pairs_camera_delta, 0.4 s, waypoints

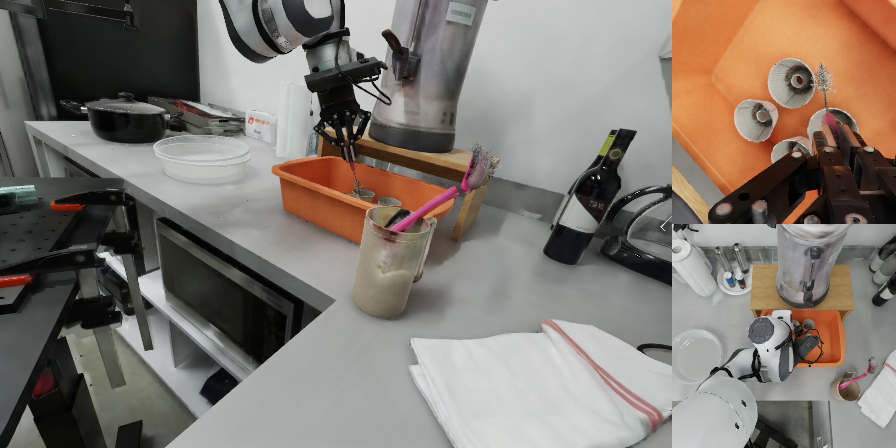R 30 -151 661, 24 89 40, -97 26 0, 9. Camera 299, 14 -90 -42

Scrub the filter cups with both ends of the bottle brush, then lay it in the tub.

position x=+0 y=+28 z=-11 rotation rx=-15.4 ry=-18.4 rz=+1.8 grip=-9
